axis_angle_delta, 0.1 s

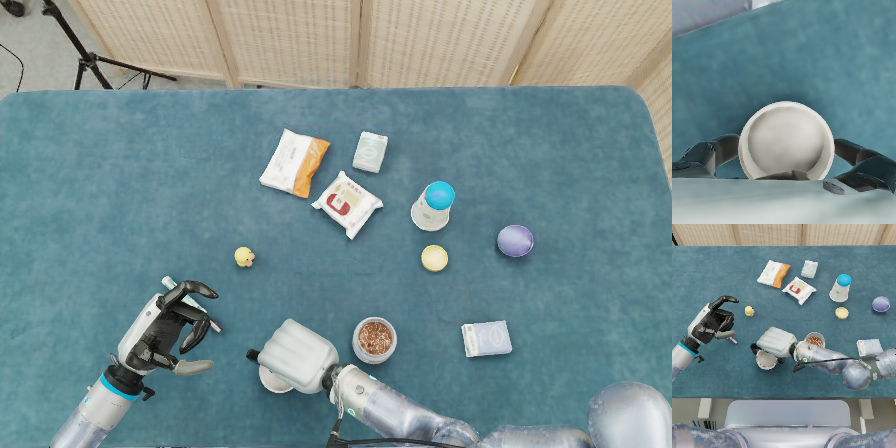R 286 68 41, -23 24 -94, 36 92 15, 67, tips -14 92 119, -32 148 130, -32 79 85, -47 75 75, -63 69 70. L 322 145 223, -13 -89 43, 97 -3 23, 78, tips 4 81 127, 21 147 138, 27 74 102, 42 71 88, 56 65 74. Camera 219 -23 846, 37 1 -93, 1 -100 0

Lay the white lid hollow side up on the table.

right position: -0.1 0.1 -0.6; rotation: -0.96 0.08 0.25 3.7; gripper: 2.2; thumb: 0.0 0.0 0.0; index: 0.0 0.0 0.0
left position: 0.0 0.0 0.0; gripper: 8.5; thumb: 0.0 0.0 0.0; index: 0.0 0.0 0.0
